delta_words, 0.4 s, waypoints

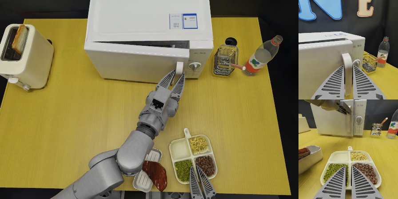R 148 769 -31, -18 42 89, 98 1 19, 14. L 82 615 288, 44 31 85, 89 0 -46, 22. Base. Camera 797, -3 95 31, 100 3 0

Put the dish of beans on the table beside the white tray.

R right 3 away 2 tipaway 0 open 2 L right 4 away 16 ccw 3 close 22 B500500500
